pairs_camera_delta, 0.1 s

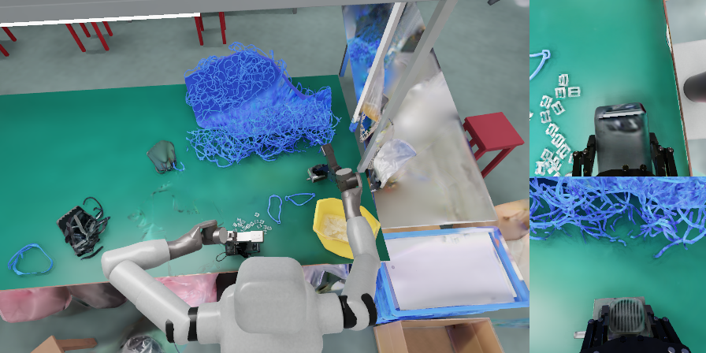R 264 -42 1490, -27 -22 94, 93 -33 19, 44. L -70 303 1335, 44 37 82, 0 91 -41, 65. Camera 1359, 0 -50 -87

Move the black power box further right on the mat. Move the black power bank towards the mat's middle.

R: position x=+8 y=+3 z=+12 rotation rx=-0.1 ry=+0.6 rz=+0.3 grip=-44 | L: position x=+3 y=+5 z=+8 rotation rx=-0.2 ry=-0.1 rz=-0.1 grip=-41
